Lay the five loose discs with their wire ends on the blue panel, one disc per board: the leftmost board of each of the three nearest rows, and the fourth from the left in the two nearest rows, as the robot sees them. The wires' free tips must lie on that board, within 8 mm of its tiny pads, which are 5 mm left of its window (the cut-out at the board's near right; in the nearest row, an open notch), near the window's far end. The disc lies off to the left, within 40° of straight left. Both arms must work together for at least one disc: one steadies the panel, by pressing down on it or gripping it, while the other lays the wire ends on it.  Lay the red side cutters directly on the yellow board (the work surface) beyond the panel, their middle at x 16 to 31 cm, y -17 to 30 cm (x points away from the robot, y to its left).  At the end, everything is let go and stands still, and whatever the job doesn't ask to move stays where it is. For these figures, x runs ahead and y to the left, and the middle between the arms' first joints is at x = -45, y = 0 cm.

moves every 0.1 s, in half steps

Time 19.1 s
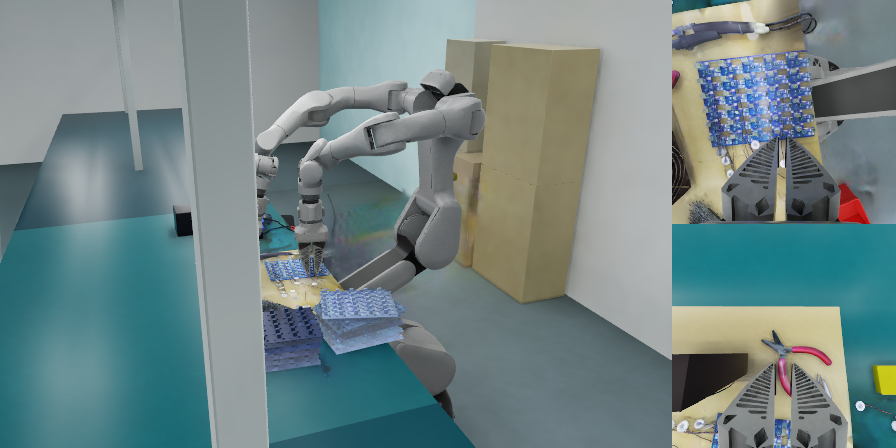C520 R419700692476597492467499594027e482591764 L479702679500600499599500515012e528568634

R514444503 L497468484
R515454505497484501500 L496476464
R515470505495470502500e491478550 L495486449500502500500
R524484511495464502500e492484557 L491494435
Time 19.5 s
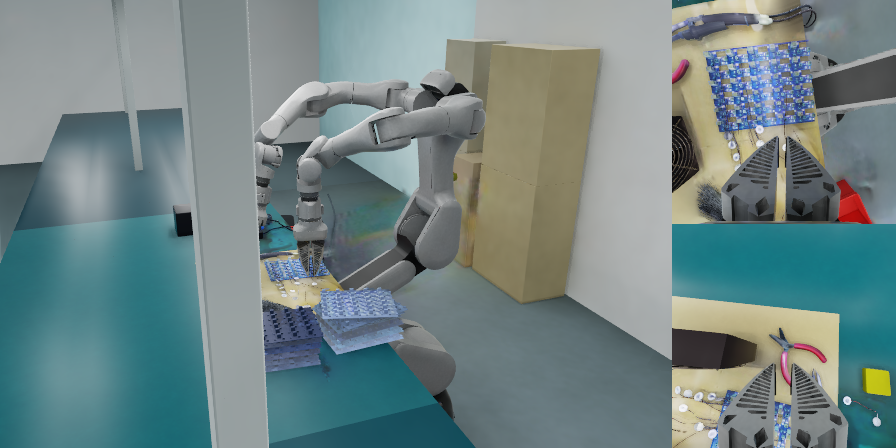C520 R423693692476596487453501588027e480585771 L478699671500600498599500514012e531565630

R533490514496464501500 L490498428501504503500
R522494510498478499500 L492498452
R522494510497478501500 L493496453e514486486
R528494512495470502500 L492498444500502500500e514488486
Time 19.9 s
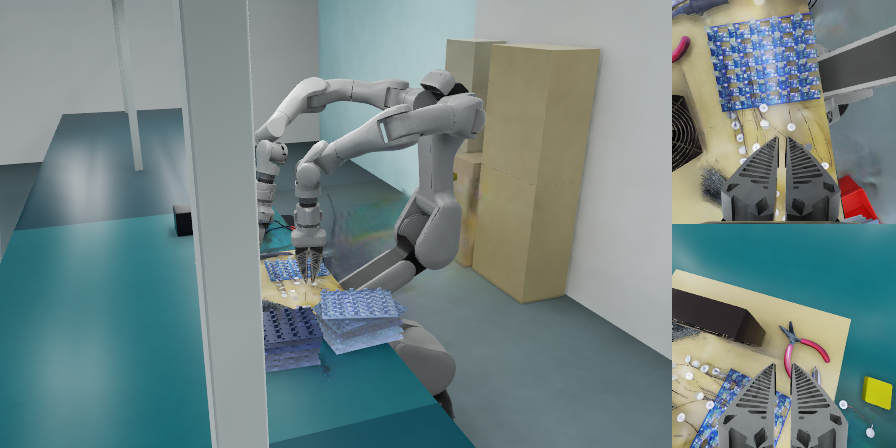C520 R428692694478595480436502577027e479582779 L477699660499600499599501512012e535563626

R524494511496478499500 L491496454
R519494511498480499500 L493498461
R522496510497478501500 L496500463
R524496511497480501500 L496498463500502500500
